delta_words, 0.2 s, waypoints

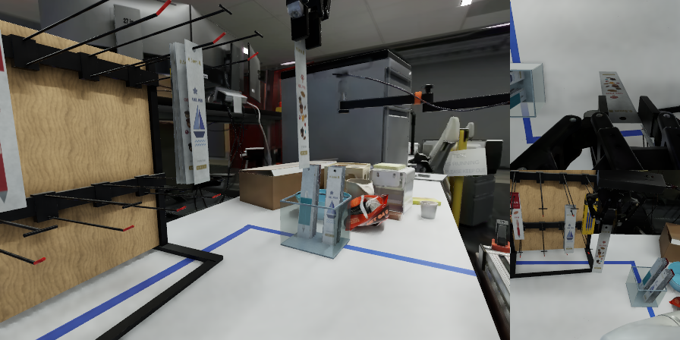R 72 -132 365, 3 100 -5, -60 -2 -80, 33. Camera 267, 0 13 99, 100 2 0

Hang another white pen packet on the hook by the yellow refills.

R left 31 near 28 tipaway 2 ccw 8 tipleft 2 close 32
